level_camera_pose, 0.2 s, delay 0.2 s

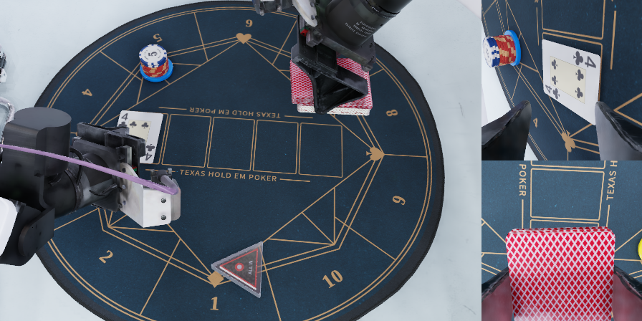R 93 590 513, -56 83 0, 2 2 100, 63. L -154 685 477, 54 52 66, -5 81 -59, 44. Camera 731, 0 83 56, 100 0 0
R523647378444583500502502600063 L461671369554552566495581441044

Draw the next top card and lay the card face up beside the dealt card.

R523647378444583500502502600022 L465654367556543571488589456061
